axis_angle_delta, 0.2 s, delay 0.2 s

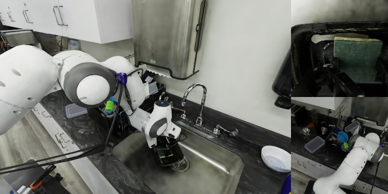R 608 -243 -118, 5 -6 -100, 72 70 0, 65. Camera 71 -457 597, 73 46 -51, 52 -85 -2

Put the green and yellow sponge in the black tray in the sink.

position: 1.4 -0.4 -0.9; rotation: -0.80 -0.60 0.05 1.4; gripper: 8.6
